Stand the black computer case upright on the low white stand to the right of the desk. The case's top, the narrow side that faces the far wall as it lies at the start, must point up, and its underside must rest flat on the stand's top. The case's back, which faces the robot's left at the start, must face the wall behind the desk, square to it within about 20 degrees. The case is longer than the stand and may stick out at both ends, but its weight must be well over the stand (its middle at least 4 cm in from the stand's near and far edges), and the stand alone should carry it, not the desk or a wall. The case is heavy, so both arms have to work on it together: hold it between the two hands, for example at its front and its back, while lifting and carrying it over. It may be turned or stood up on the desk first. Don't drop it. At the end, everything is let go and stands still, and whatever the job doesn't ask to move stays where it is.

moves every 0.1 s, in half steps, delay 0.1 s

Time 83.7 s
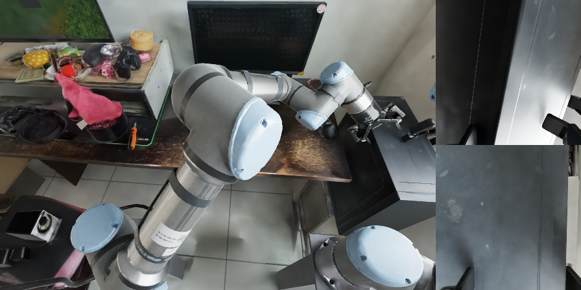C554 R657660360471595513595530494088 L636654363572565476569429514088

R491524504 L507510492
R491522504 L508508493
R491520504 L508506493
R493518505 L508504493
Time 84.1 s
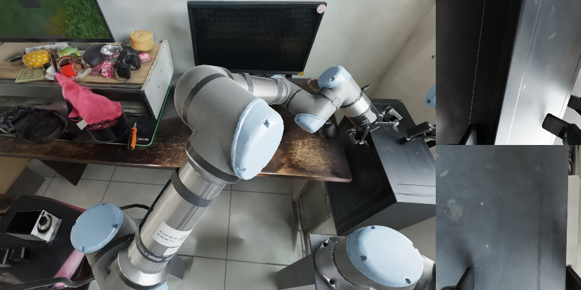C554 R657663360471595513595530494088 L636658363572565476569429514088

R491512504 L508500493
R491510504 L507498492
R491510504 L507496492
R491510504 L507496492
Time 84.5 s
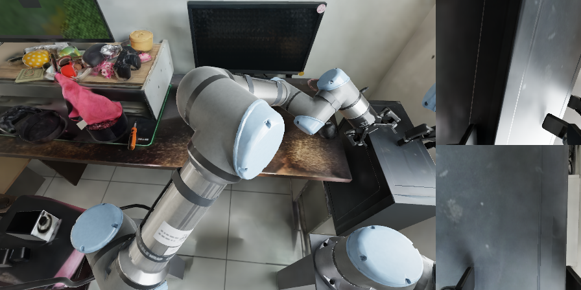C554 R657665360471595513595530494088 L636660363572565476569429514088

R491508504 L507494492
R491506504 L508494493
R491506504 L508494493
R491506504 L507494492
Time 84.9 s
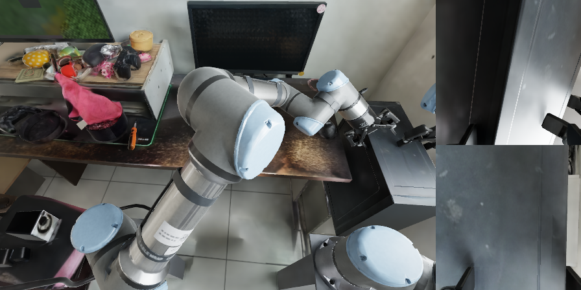C554 R657666360471595513595530494088 L636660363572565476569429514088

R490504501 L507494492
R490502501 L507494492
R489502499 L505496491
R489500499 L504496493
R489500499 L504496493
R490500497 L502496492
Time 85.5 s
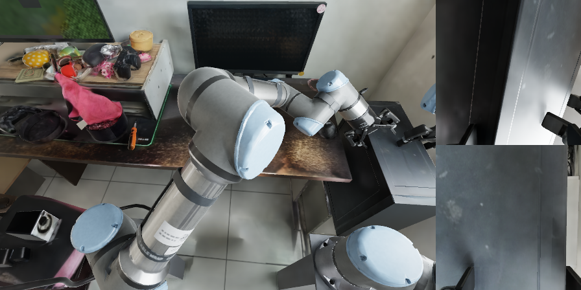C554 R657666360471595514595530495088 L636660363573565477568428513088

R490498497 L502496492
R492498498 L501496494500502500500
R494496499 L503496495
R495494497 L500496496
R496494498 L499496497499500502500
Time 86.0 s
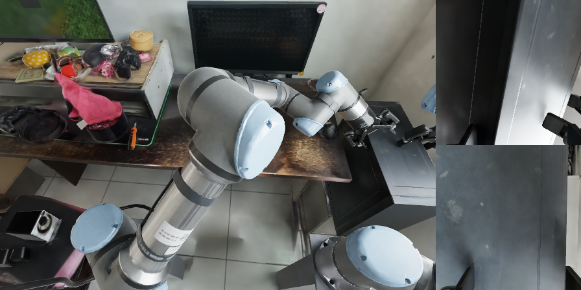C554 R657666360471595513595530495088 L636660363573564476568428513088

R498494499499500502500 L499494497
R497494501 L499494497
R499494502 L501494498
R499494502 L501492498
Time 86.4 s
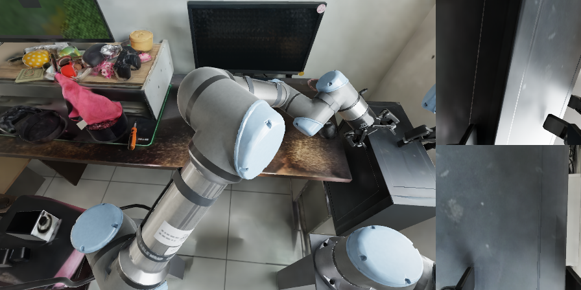C554 R657666359470595513595531494088 L636661363572565476569429514088

R498494504 L501490498
R500500500 L500500500
hold
R502502501 L497500501
R503502499 L496500503
L496500503
hold
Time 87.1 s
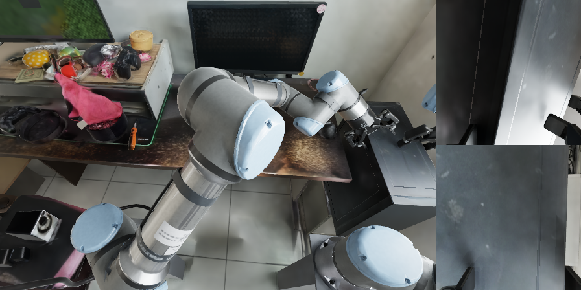C554 R657666359470595513595531495088 L636661363572565476569429514088

hold
L498498504
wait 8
R500488500 L496490498
R500476500 L494482499
R499442502 L477454501
R498408504 L462432502
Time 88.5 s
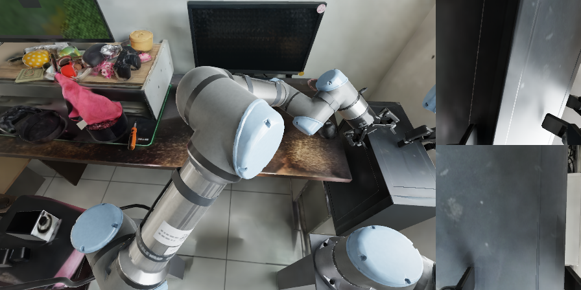C554 R657665359470594513595531494088 L635659363572565476569429514088

R494380503 L438400505
R487360502 L421376507
R480354503 L402362508
R473356503 L392356509
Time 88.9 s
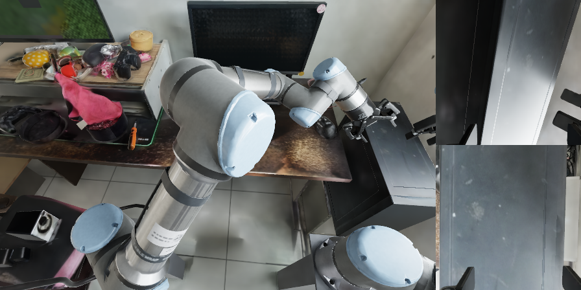C554 R657653359470594513595531494088 L629648364572565476569429514088

R478390502 L414390507
R478412502 L424408506
R480428503 L434424505
R485450503 L451448503
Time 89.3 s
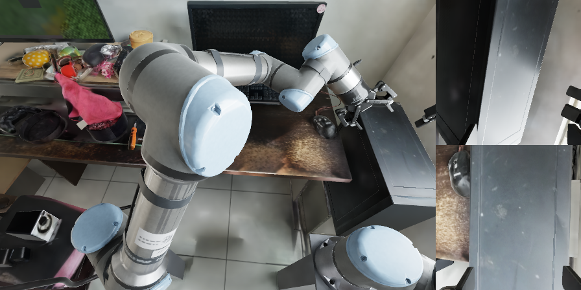C554 R654638359470595512595531494088 L617632365572565476569428514088

R489466503 L468466501
R495478502 L481482501
R497488501 L491492500
R499492502 L496498500
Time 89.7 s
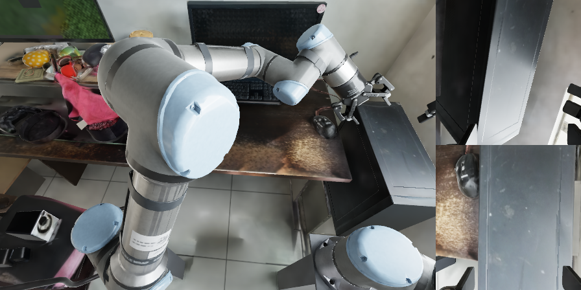C554 R653634359470595512595531494088 L614628365572565476569428514088

R499494502
hold
hold
hold
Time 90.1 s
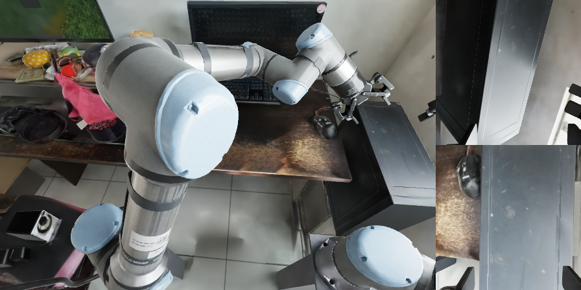C554 R652633360470595513595531495088 L613628365572565476569429514088

hold
hold
hold
hold
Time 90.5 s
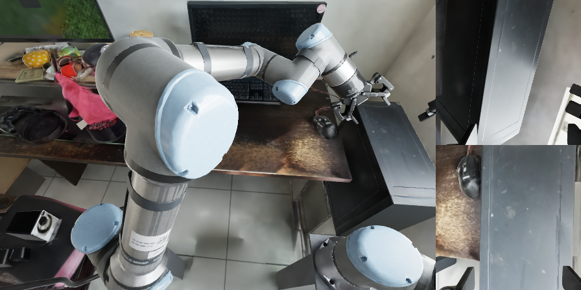C554 R652633360470595513595531495088 L613628365572565476569429514088

hold
hold
hold
hold
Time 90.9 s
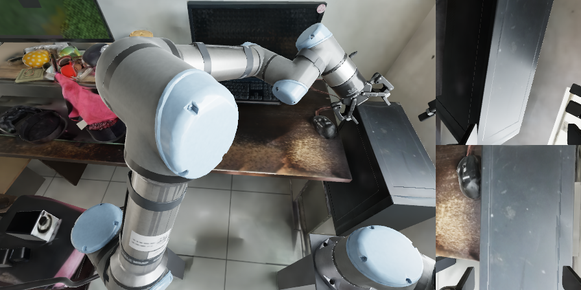C554 R652633360470595513595531495088 L613628365572565476569429514088

hold
hold
hold
hold
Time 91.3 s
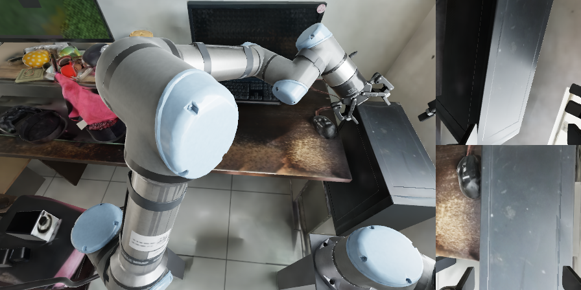C554 R652634360470595513595531495088 L613628365572565476569429514088

done
